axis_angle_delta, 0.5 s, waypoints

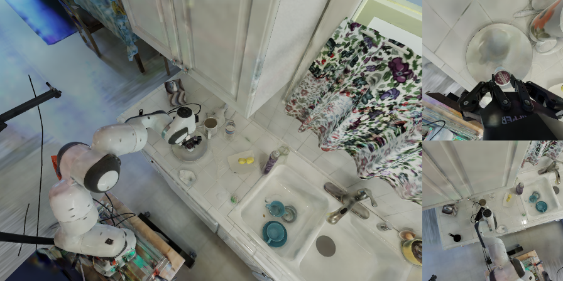R 602 41 285, -3 0 -100, 67 -74 -2, 44. Camera 240 -392 1438, 36 28 -89, 61 -79 0

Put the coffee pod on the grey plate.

position: 1.8 1.0 -2.8; rotation: -0.30 -0.94 -0.15 1.3; gripper: 0.5
